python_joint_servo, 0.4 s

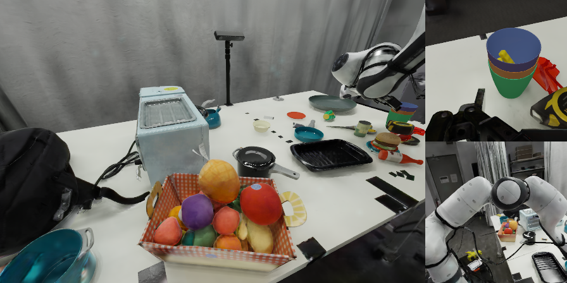R joints -16 59 -20 -82 -48 120 -48, 480 -514 117, -49 -69 -53, -81 58 -2, 88. Camera 398 525 403, 67 -52 -53, -63 -78 -3
arm.servo_j([-0.283, 1.033, -0.344, -1.425, -0.835, 2.098, -0.842])
arm.gripper.move(0.088)

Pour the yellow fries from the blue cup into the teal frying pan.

arm.servo_j([-0.305, 1.029, -0.331, -1.425, -0.826, 2.112, -0.879])
